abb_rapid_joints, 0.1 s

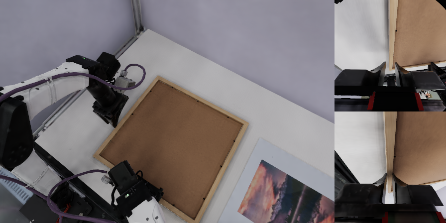R joints 70 121 89 -48 9 -23, 170 62 22, 19 10 -98, 98 3 19, 17. L joints 10 100 71 -59 10 6, 285 332 65, 6 -17 -98, 6 -98 17, 31. Camera 137 -6 756, 37 26 -89, 57 -82 0
T_ROB_R: MoveAbsJ [69.9,121.0,88.7,-48.1,9.2,-22.7], vmax, fine, tool0;
T_ROB_R: g_MoveTo 16.8;
T_ROB_L: MoveAbsJ [9.9,100.3,71.1,-58.6,10.2,6.4], vmax, fine, tool0;
T_ROB_L: g_MoveTo 30.8;

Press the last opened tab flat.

T_ROB_R: MoveAbsJ [69.8,122.4,85.7,-47.7,7.1,-22.9], vmax, fine, tool0;
T_ROB_R: g_MoveTo 0.0;
T_ROB_L: MoveAbsJ [13.0,96.5,64.3,-55.4,15.9,10.8], vmax, fine, tool0;
T_ROB_L: g_MoveTo 31.5;
